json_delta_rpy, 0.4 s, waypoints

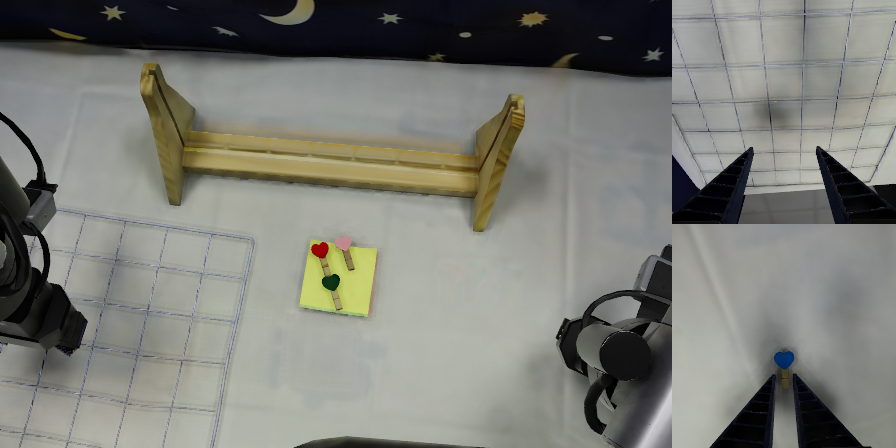R 304 -261 19, 32 -12 -94, -37 -93 -1, 20. L 263 320 89, -8 1 -100, -11 -99 0, 65. Camera 137 14 876, 33 2 -94, 7 -100 0

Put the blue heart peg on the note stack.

{"right": {"position": {"x": 0.6, "y": -1.0, "z": -3.5}, "rotation": {"roll": -0.3, "pitch": -0.1, "yaw": 0.1}, "grip": 0.02}, "left": {"position": {"x": -0.1, "y": 0.1, "z": -0.1}, "rotation": {"roll": 0.1, "pitch": 0.1, "yaw": 0.0}, "grip": 0.64}}
